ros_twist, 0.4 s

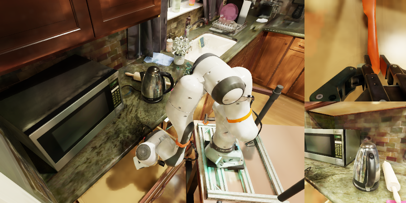R 363 75 -143, -16 -38 -91, -93 37 0, 21. Camera 344 591 843, 6 -72 -69, -100 -9 0

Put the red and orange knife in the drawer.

twist: {linear: {x: -0.004, y: -0.004, z: 0.040}, angular: {x: 0.00, y: -0.01, z: 0.01}}
gripper: {position: 0.036}
